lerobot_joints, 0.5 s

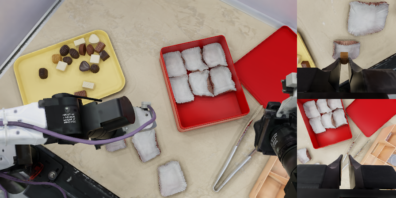R joints 20 84 77 -38 -6 -6, 361 -157 206, 61 32 -72, 46 -89 0, 13. L joints -44 75 46 -41 -1 -1, 180 137 62, 24 -21 -95, -67 -74 0, 19. Camera 153 -2 751, 22 14 -96, 53 -85 0
{"right_j1.pos": 19.8, "right_j2.pos": 83.5, "right_j3.pos": 76.6, "right_j4.pos": -38.2, "right_j5.pos": -5.6, "right_j6.pos": -5.7, "right_grip.pos": 15, "left_j1.pos": -43.6, "left_j2.pos": 75.5, "left_j3.pos": 46.4, "left_j4.pos": -41.3, "left_j5.pos": -1.2, "left_j6.pos": -1.0, "left_grip.pos": 22}

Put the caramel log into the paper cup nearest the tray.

{"right_j1.pos": 19.8, "right_j2.pos": 83.5, "right_j3.pos": 76.6, "right_j4.pos": -38.2, "right_j5.pos": -5.6, "right_j6.pos": -5.7, "right_grip.pos": 15, "left_j1.pos": -43.6, "left_j2.pos": 79.2, "left_j3.pos": 41.9, "left_j4.pos": -32.7, "left_j5.pos": -1.4, "left_j6.pos": -1.1, "left_grip.pos": 16}
